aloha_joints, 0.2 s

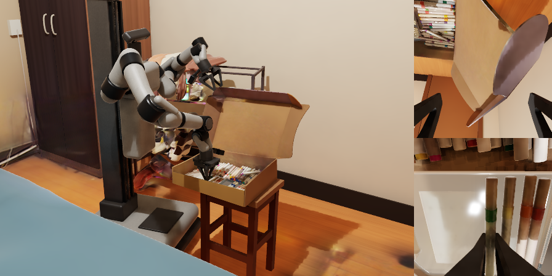R joints -53 32 -81 -105 42 68 -8, 333 -63 29, 1 3 -100, 96 -29 0, 9. L joints 51 83 117 -136 26 -67 -92, 279 236 358, 57 -3 -82, 4 100 -1, 89. Camera 894 -1666 829, -31 89 -34, 94 33 0
[0.897, 1.457, 2.041, -2.380, 0.451, -1.163, -1.606, 0.99, -0.925, 0.565, -1.416, -1.841, 0.737, 1.188, -0.140, 0.10]

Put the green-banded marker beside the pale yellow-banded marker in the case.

[0.897, 1.457, 2.041, -2.380, 0.451, -1.163, -1.606, 0.99, -0.923, 0.564, -1.425, -1.834, 0.727, 1.179, -0.149, 0.03]
